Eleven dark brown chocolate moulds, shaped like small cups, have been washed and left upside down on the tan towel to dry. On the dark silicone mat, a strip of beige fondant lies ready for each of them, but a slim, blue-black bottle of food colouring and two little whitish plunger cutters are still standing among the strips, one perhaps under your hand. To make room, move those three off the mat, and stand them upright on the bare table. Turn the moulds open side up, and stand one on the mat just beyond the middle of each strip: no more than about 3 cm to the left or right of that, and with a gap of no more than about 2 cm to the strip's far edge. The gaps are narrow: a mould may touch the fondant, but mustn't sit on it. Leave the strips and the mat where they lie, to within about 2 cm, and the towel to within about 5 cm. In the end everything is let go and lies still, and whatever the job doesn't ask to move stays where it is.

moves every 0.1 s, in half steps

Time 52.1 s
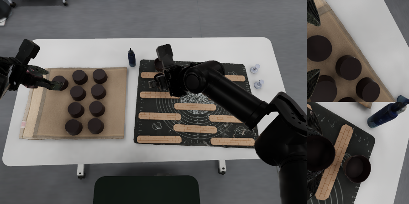C568 R509705358483586547594500534062e573618273 L401700355530587540580500440080e386610253

R502504490 L503530500
R501508492 L499536498
R500508494 L497528497500500500468
R502506499 L497518497500500500468
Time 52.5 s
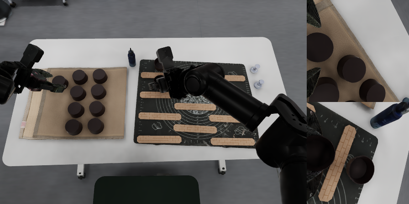C568 R509707356483587547594500534062e574619272 L401705355531587540580500439076e388612254

R501504502500500500523 L497508500500500500473
R501502502500500500523 L500504500500500500488
R500498500500500500520 L500496500500500500491
R500494500500500500509 L500490500500500500491
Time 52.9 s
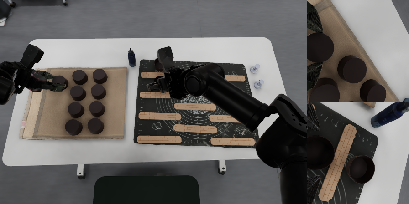C568 R509707356483587547594500534083e574619272 L401706355531587540579500439058e388612253

R499480498 L502468499500500500491
R500468500 L503446500
R492456499498502504500 L513432502503500495490
R486452493497504508500 L523430499505500490490
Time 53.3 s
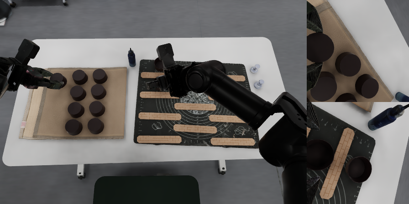C568 R508701355482587546594502533084e575617272 L403696354532586540580498439058e384609251

R477458489490506519500 L533446489505498482490
R471466483484508527500 L542460482506498473490
R472474480482510531500 L546478473503498470490
R472480480481510533500 L544482475503496470490
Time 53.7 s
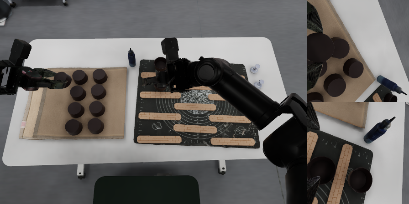C568 R502695352469587539594521527084e578617271 L410690351545578542579487440058e380607245

R470482478481510533500 L547482475506496471490
R470480478481510533500 L544482475506498471490
R472482477481510533500 L546484473505498472490
R472482480481512533500e503524482 L547482475503498470490
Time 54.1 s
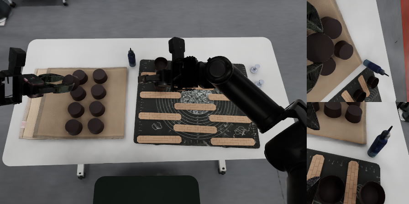C568 R495690346449581529586549515084e580620269 L422685345562563547575470441058e377609238

R472482480480512531500e500526482 L546484473503498470490e495520467
R466480477479510534500 L546484473503498470490e497522466
R465478478481510533500 L549482473505498469490
R468482475481510533500 L549482473505498469490
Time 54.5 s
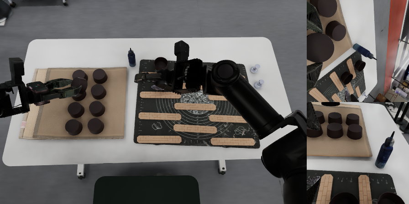C568 R487686341433570522572569501084e580624265 L431682340573547549568456441058e376613232

R466480477481510533500 L546484470503496470490
R469482477481510533500 L547484472503496470490
R467480478481510533500 L547484472506498471490
R466482477480510531500 L549482473505498469490
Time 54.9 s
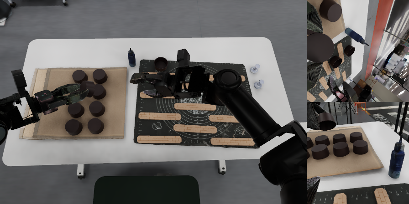C568 R481682337419556519554583486084e580629261 L441678335580529553559445441058e377617227

R465478478481510533500 L550480472503498470490
R466476477481510533500 L550476475505498469490
R469474477480510531500 L550472475505498469490
R466468477479510534500 L550470472505498469490
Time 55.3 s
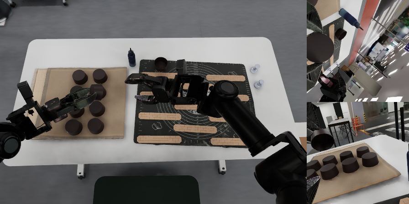C568 R475677332410541518535589472084e579633257 L449674331583512554548436440058e378621223

R465462478481510536500 L549460473505498469490
R466460477481510533500 L547458475504498468490
R472462480481510533500 L538458480505498469490
R477464483481510533500e479530467 L532464482503498470490
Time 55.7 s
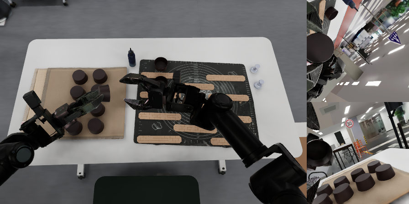C568 R468669328404520521510590458084e576639251 L458666326583491555534429438058e381627220

R485478489486506523500 L520474490503498479490
R491484492490504516500 L513482494502498485490e518524487
R497490500495504510500 L504488499502498490490e512516489
hold
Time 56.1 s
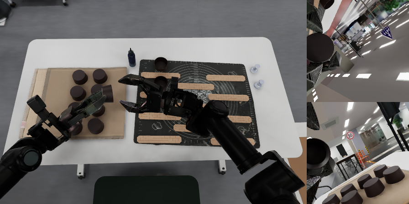C568 R466666326403510523497587451084e574642247 L462663324580480556526427437058e384631218

R498496501 L495498504
R500494503 L497498503
R500496503 L497496503
L498496501
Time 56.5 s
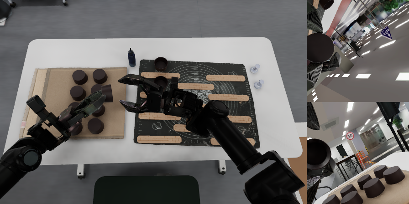C568 R466666327403510523497587451084e574642247 L461663324580480556526427437058e384631218

hold
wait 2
R493502498 L507500502
R486504496 L513502502
R479504494 L520504504
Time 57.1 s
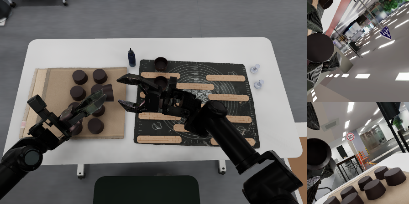C568 R464665327403509524496587451084e573643248 L463662324580480557526427437058e385631218

R478504493 L525504504
R483502493502498499468 L518504503
R492504494502498499468 L510504502
R497502497499500498473 L504502502
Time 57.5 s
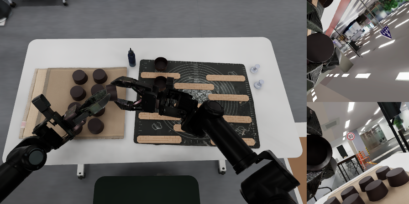C568 R462665326403509523496587451064e572643248 L465662325580480556526427437058e386633218

R497504497499500498489 L503504500
R499504496500500500491 L502502499500502503523
R499502496500498500491 L502502499501502502523
R503504497499498498491e511494506 L496500498500500500519
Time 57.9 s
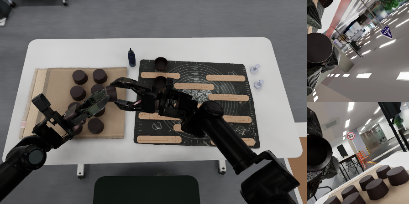C568 R461666326403509523497587451062e572643248 L465662325580480556526427437074e386632219

R510502505 L489502496500500500509
R529506509503500497490 L472500493500500503500
R543510510 L458498492
R552520513507498486490 L453506488498500515500
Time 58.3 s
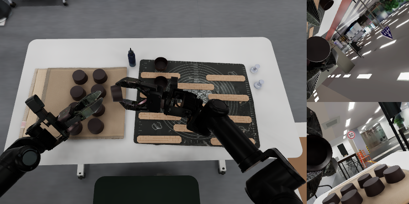C568 R467668326403512522500588452062e575641249 L460663323581483556528427437079e383629217

R550524512513496475490 L457514484496502525500
R547522512519492470490 L459520483495504534500
R545524509520490469490 L463524479493504538500
R543524510522490467490 L463526479495504539500
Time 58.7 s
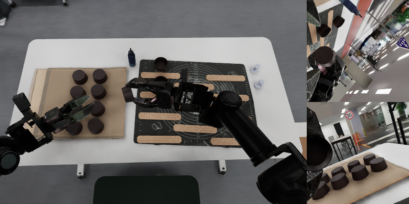C568 R476673328406529519521591464062e581636252 L451668320583505555544434439079e375617216

R543526507521490466490 L466528479495504537500
R542526506521490466490 L467528481493504538500
R542526508521490466490 L467528481493504538500
R542528508521490466490 L467526481496504538500
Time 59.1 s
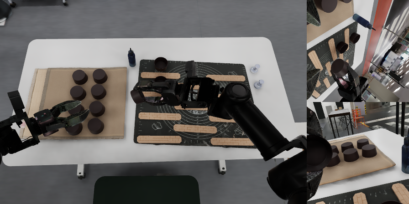C568 R485680329415549518546586479062e586632254 L444675316579530553560446441079e369606215

R543526507521490466490 L467526481496504538500
R543528507521490466490 L466526479493506538500
R543526510522490467490 L467526481493506538500
R543526507521488466490 L466524485496504538500
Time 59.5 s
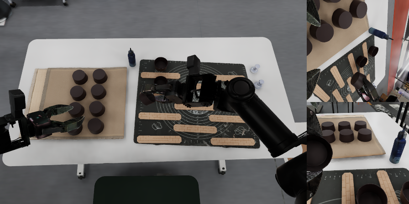C568 R493685331426564520564576493062e590629255 L437681313571551549570459441079e367597215

R543526507521488466490 L467524484496504538500
R542526508520490469490 L467524484493504538500
R542528506519490467490e506498498 L467522484495504537500
R539532505521490466490 L467520486496504538500
